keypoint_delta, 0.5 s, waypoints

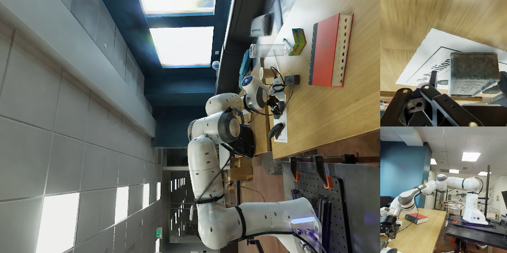R 1245 479 -433, 68 71 19, -27 0 96, 81. Camera 499, 97 -5 -25, 5 100 0

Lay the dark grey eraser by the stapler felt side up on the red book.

R500500500485500552515500448
